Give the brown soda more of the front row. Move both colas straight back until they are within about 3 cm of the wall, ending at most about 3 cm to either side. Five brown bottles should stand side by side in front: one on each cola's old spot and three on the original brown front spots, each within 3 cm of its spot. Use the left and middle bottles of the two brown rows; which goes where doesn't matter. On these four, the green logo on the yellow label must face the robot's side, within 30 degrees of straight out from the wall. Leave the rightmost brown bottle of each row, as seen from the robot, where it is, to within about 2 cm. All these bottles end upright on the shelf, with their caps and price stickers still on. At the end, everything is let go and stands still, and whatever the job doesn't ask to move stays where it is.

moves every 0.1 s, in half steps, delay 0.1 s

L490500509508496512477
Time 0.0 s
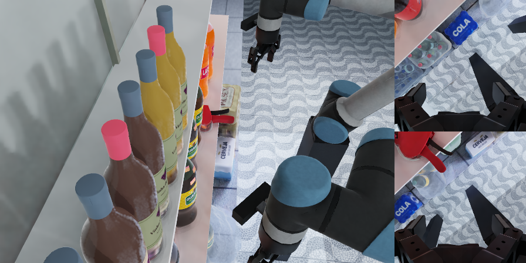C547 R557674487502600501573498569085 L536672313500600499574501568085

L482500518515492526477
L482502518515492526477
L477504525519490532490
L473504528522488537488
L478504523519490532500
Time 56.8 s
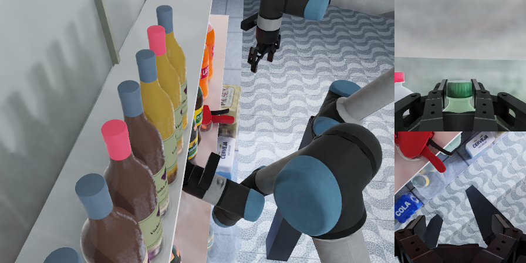C547 R557674487502600501573498569085 L467662374409473530531500595030

L522498451500490500490
L524498451498490499490
L521498453498492499490
L521498453498492499490
L521498453498492499490
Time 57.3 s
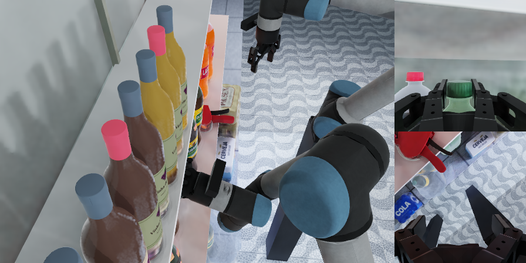C547 R557674487502600501573498569085 L470662367407473525526500596030

L520498452499490502490
L519498449499490502490
L516500450500490500490
L515500452498492499490
L512500460498494499490
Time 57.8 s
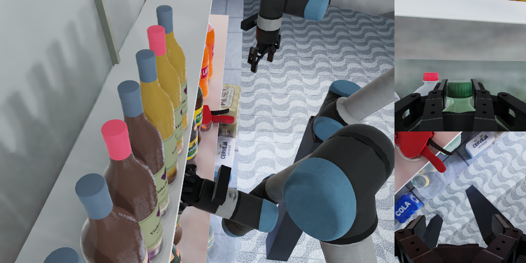C547 R557674487502600501573498569085 L473662360406472521522500598030

L509500463
L506502464498494499490
L504502465
L502502468
L501502470
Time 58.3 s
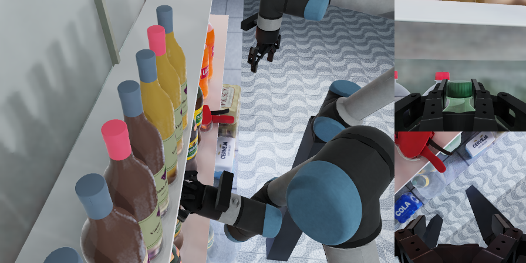C547 R557674487502600501573498569085 L474662355406473519519500598030

L502502473500496500490
L502502475
L503502477
L503502482
L500504483
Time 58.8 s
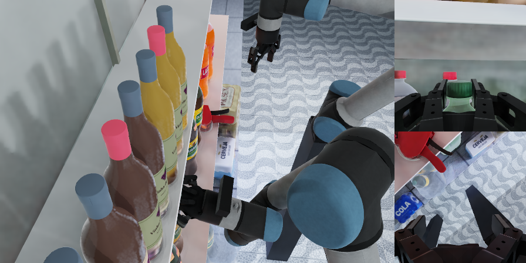C547 R557674487502600501573498569085 L474662352405472517518500598030

L500504485
L500504485
L499506487
L499506487
L500508489
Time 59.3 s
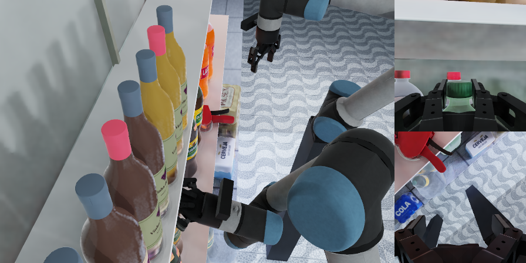C547 R557674487502600501573498569085 L473662350405472517517499598030

L500508489498498499490
L500508489
L500508489
L498508488
L499510491
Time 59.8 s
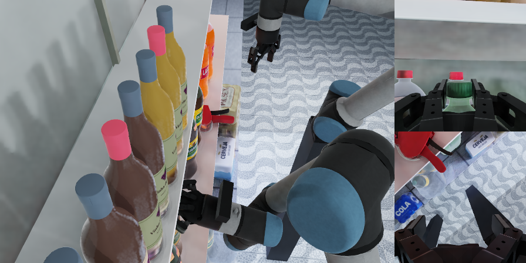C547 R557674487502600501573498569085 L473662348405472516517499599030

L499510493
L500512496
L502514496
L501514498
L501512498499500497532
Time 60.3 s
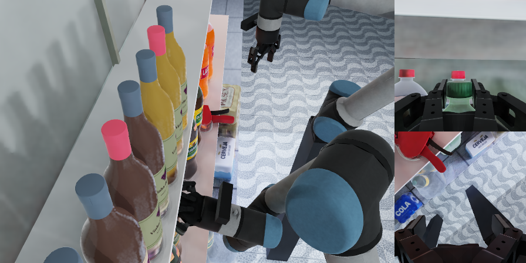C547 R557674487502600501573498569085 L473663347405472516517499599030

L501512498499500497532
L501510498499500497532
L501508498498500499532
L501508498496500498528
L501510498496500498513
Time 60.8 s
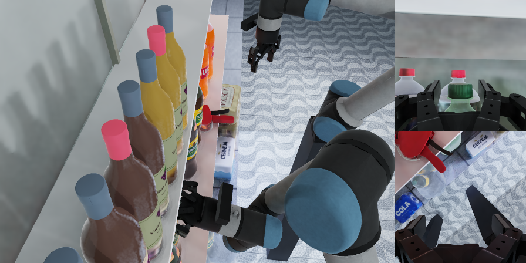C547 R557674487502600501573498569085 L473663347405472516517499599056

L500510500
L500510500
L500506500
L500504500
hold
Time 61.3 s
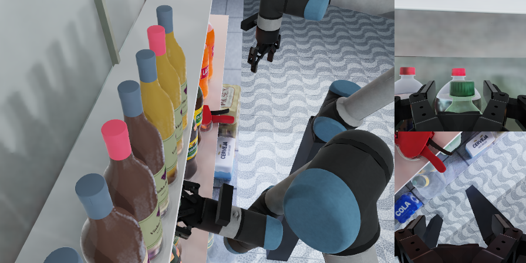C547 R557674487502600501573498569085 L473664347405472516517500599062

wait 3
L526498506501508503500
L578496515503526508500
L607494518503534510500
L597492516503530508500
L573492512504522506500
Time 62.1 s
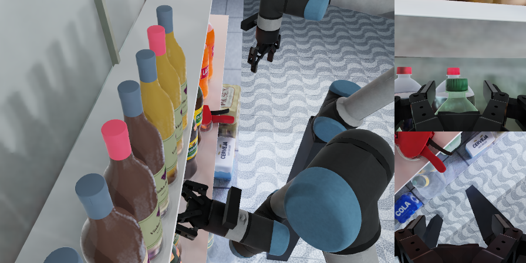C547 R557674487502600501573498569085 L480665348407471523524501597062

L543492507503514503500
L524494503503508503500
L512494503
L508494501
L504496502
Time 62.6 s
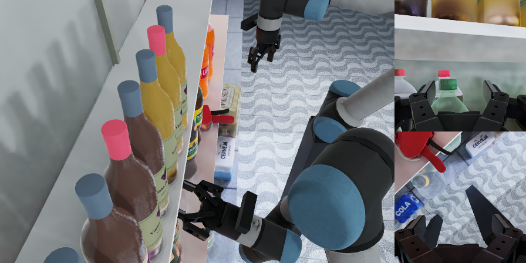C547 R557674487502600501573498569085 L486665349410469530531501595062

hold
hold
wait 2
L494500541498508499500
L494500642499530497500
L503500769497558497500
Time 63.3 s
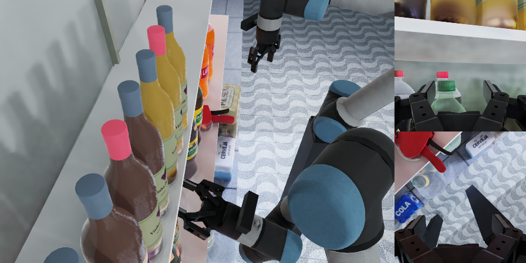C547 R557674487502600501573498569085 L487664351410468531533500595062

L506500751497554497500
L531502828496574494500
L530502750495556496500
L552502780496564494500
L544504706497548497500
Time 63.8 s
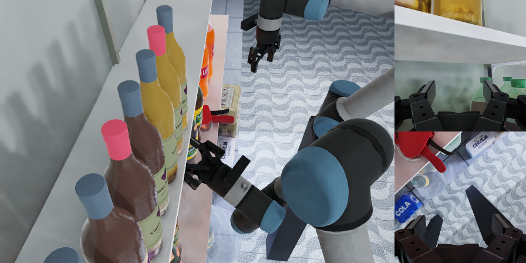C547 R557674487502600501573498569085 L489663389423470556559500581062

L546504685498542495500
L534504624497528497500
L521504580497518497500
L512506546498510499500
L505506524
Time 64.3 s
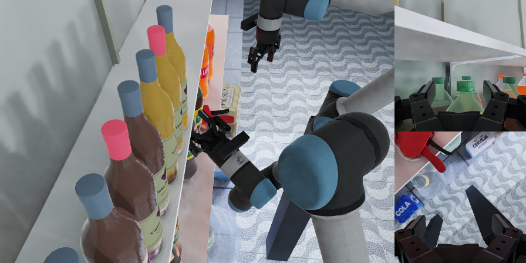C547 R557674487502600501573498569085 L495663414435472571574500568062

L502506512
L500506506
L498506504
L499504502
hold
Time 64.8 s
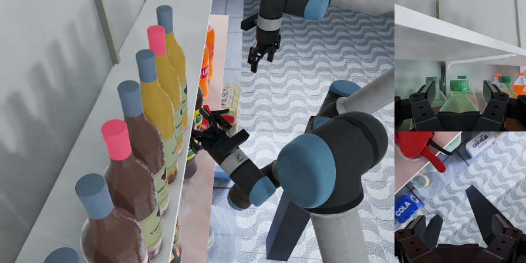C547 R557674487502600501573498569085 L495664416436472572575500566062

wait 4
L481498520
L445500560
L426500580
L435500571
L452500549
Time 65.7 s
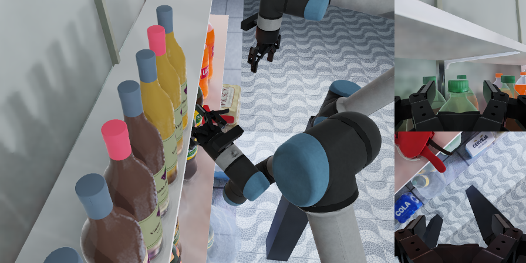C547 R557674487502600501573498569085 L491664422436472572575500566062

L472500527
L484500513
L492500503
hold
L502500494
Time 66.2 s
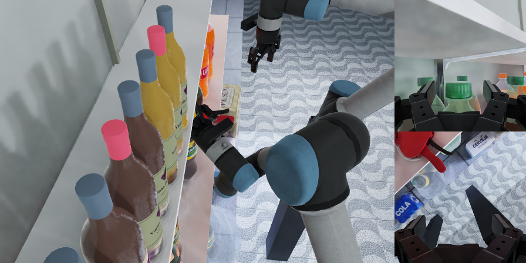C547 R557674487502600501573498569085 L485664427436472572575500566062

L505500493
L507500494
L506500496
L506498496
L503496499
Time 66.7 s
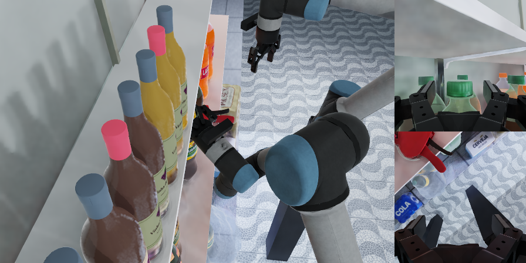C547 R557674487502600501573498569085 L486664426436473572575500566062

L502496501
hold
hold
hold
hold
L499500502500500500460
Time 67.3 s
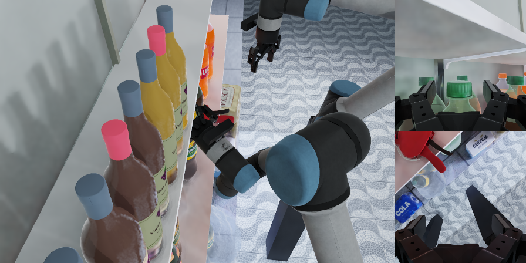C547 R557674487502600501573498569085 L486664426436472572575500566062

L499500502500500500460
L499500502500500500460
hold
L497500501500500500460
L497500501500500500465
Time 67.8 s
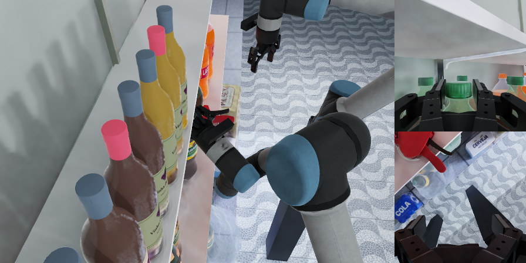C547 R557674487502600501573498569085 L486664426436472572575500566033

L500492500500500500470
L500482500500500500470
L500484500500500500470
L501484498
L502484496
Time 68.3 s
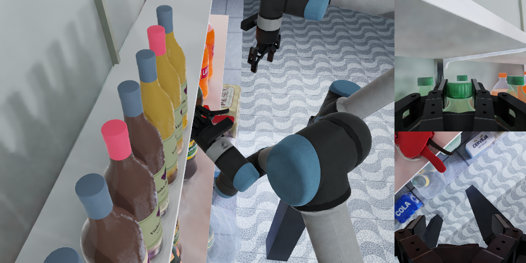C547 R557674487502600501573498569085 L486664427436474572575500566030

L502484496
L502484494
L502484494
L502484494
L502488496
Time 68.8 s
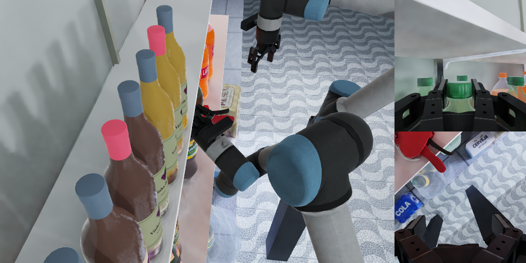C547 R557674487502600501573498569085 L486663427436474572575500566030

L502492496
L501496498
hold
hold
hold
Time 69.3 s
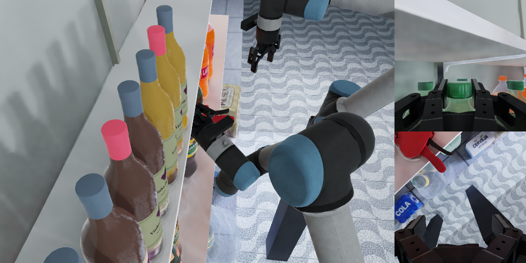C547 R557674487502600501573498569085 L486661427436472572575500566030

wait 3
L500502489500496500490
L499502476500492500490
L499502465500488500490
L500502457500486500490
L502500453500484500490
L503498451500484500490
L503498451500484500490
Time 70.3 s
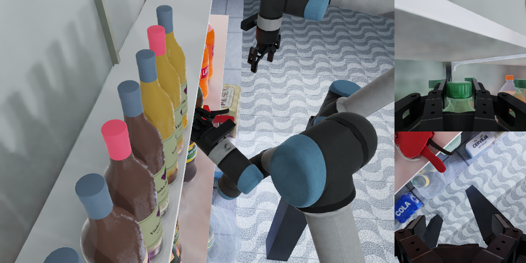C547 R557674487502600501573498569085 L485662421432473568571500571030

L503498451500484500490
L503498451500484500490
L503498451500484500490
L503498451500484500490
L504498452500484500490
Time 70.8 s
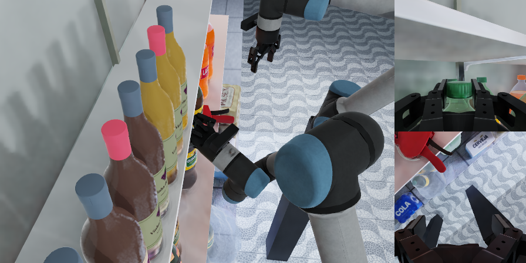C547 R557674487502600501573498569085 L485662414427473562565500576030

L504498452500484500490
L504498452500484500490
L503498451500484500490
L503498451500484500490
L503498451500484500490
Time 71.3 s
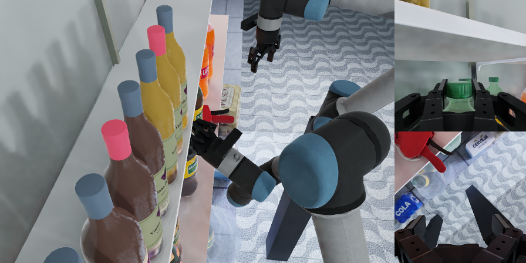C547 R557674487502600501573498569085 L485662406422473556558500582030

L503498451500484500490
L503498451500484500490
L502498453500484500490
L502500453500484500490
L503500451500484500490
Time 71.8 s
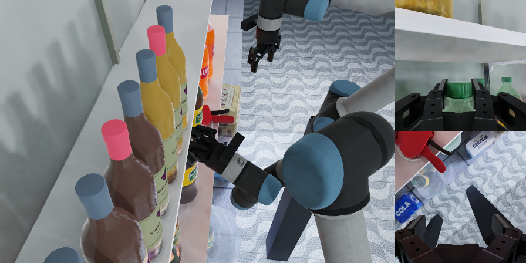C547 R557674487502600501573498569085 L485662399417473549551500586030

L504500454500484500490
L504500454500484500490
L504500465500488500490
L503500467500490500490
L503500471498490499490
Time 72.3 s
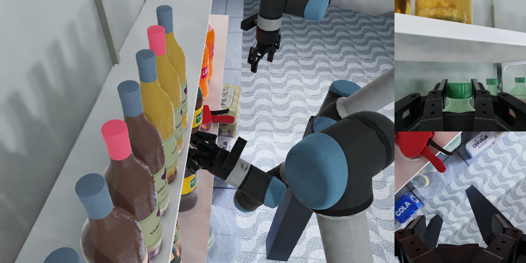C547 R557674487502600501573498569085 L485662392413472542543500590030

L503502471498490499490
L502502473498490499490
L502502473500492500490
L502502475500492500490
L502502479500492500490
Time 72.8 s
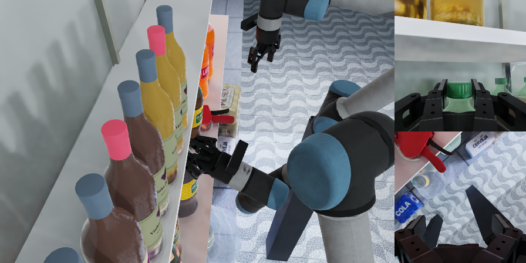C547 R557674487502600501573498569085 L485662387411473537539500592030

L502502484
L502502486
L503504488498496499490
L503504488
L503504488498496499490
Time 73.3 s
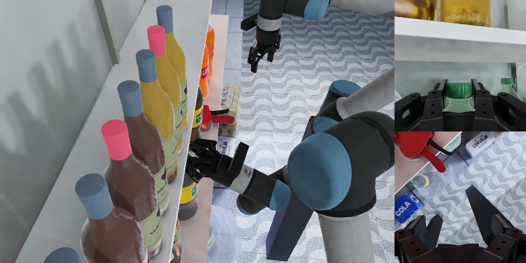C547 R557674487502600501573498569085 L486662384410472534536500593030

L503504488
L500504489500496500490
L502504490
L501504492
L501506492498496499490
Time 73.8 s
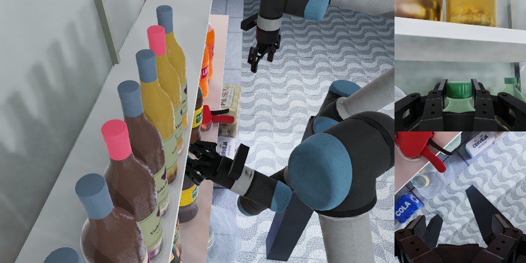C547 R557674487502600501573498569085 L486662382410472533534500594030

L500506494
L500508494
L500506494
L502506496
L501508498
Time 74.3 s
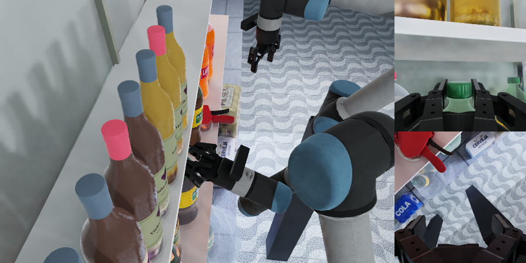C547 R557674487502600501573498569085 L486662381409473531533500595030

L501508498
L500510500
L500512500
L500512500498498499532
L499512502498498499532
L499510502498498499532
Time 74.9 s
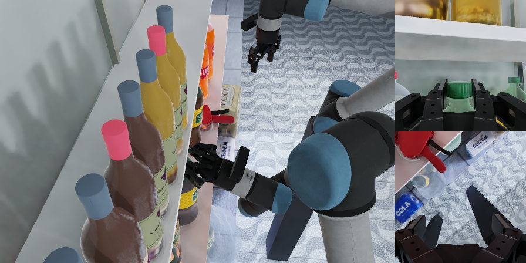C547 R557674487502600501573498569085 L486663380409472531532500595030

L501510503498500499532
L500508504498500499528
L500510504498500499513
L500510506
L498508504
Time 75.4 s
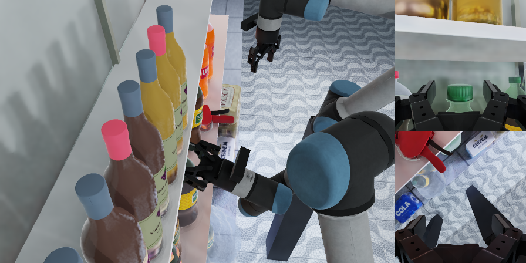C547 R557674487502600501573498569085 L486663380409472530532500595062

L498506504
hold
hold
hold
hold
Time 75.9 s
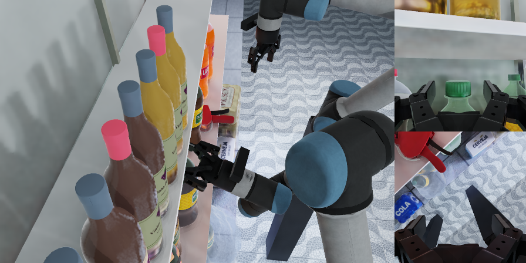C547 R557674487502600501573498569085 L486664381409473531532500595062

hold
L533496492
L602494468501496503500
L660496436500494500500
L670500422500492500500
L634502431501494498500
L586502449
L546502467
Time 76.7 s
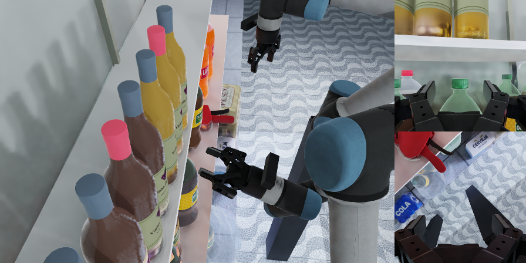C547 R557674487502600501573498569085 L505664374408472528529500596062

L523500481
L511498489
L505498493
L502498496
hold
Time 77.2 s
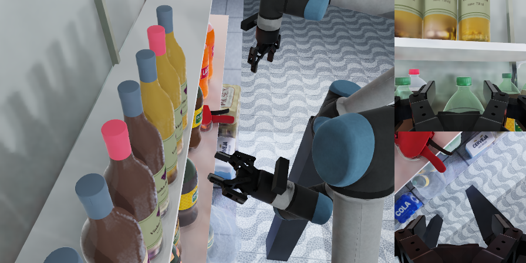C547 R557674487502600501573498569085 L509664371408473527528500596062

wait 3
L495500511
L483502536
L465502576
L440504620499502502500
L415504662
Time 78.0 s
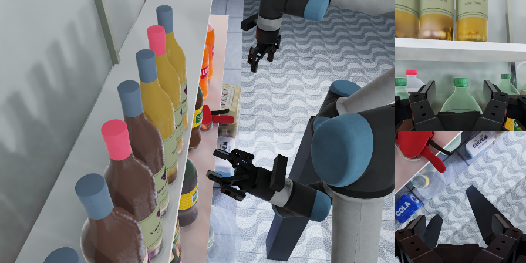C547 R557674487502600501573498569085 L507664375408473527529500596062

L389504692
L366504711500504500500
L352502716
L381502665
L376500655
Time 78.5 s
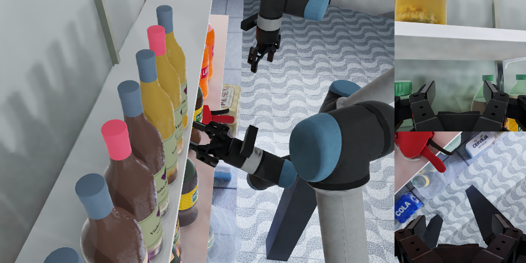C547 R557674487502600501573498569085 L491664402408472529530500595062

L376500640
L376500631500502500500
L384500615
L408500588
L438502557
